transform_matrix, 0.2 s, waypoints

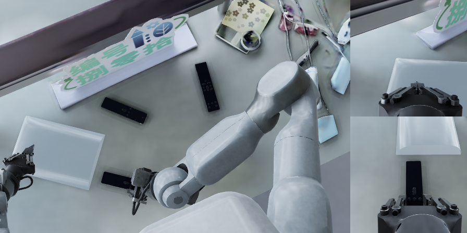R 279 47 28, 28 36 -89, 79 -61 0, 36. L 505 273 37, 59 -39 -71, -55 -84 0, 0. Camera 106 -24 1330, 23 -10 -97, -42 -91 0
right matrix: 0.546 0.791 0.276 0.279 0.705 -0.612 0.359 0.047 0.453 -0.002 -0.892 0.028; gripper: 0.036
left matrix: 0.595 -0.549 0.587 0.505 -0.389 -0.836 -0.387 0.273 0.703 0.001 -0.711 0.037; gripper: 0.000

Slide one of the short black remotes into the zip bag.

right matrix: 0.546 0.791 0.277 0.286 0.704 -0.612 0.360 0.052 0.454 -0.001 -0.891 0.027; gripper: 0.000
left matrix: 0.593 -0.549 0.589 0.505 -0.388 -0.836 -0.389 0.271 0.706 0.002 -0.709 0.035
